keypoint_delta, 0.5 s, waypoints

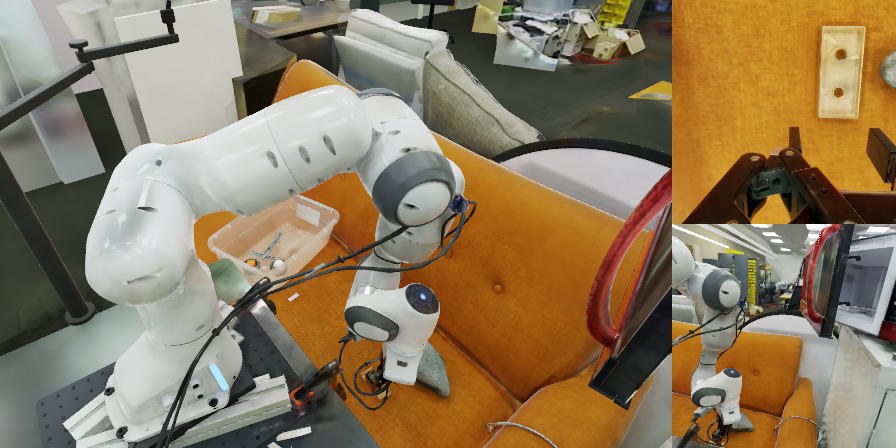R 118 952 559, -13 99 7, 84 7 54, 52. Camera 1030, 0 63 78, 100 0 0

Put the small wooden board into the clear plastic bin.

R501508517508502507501497502
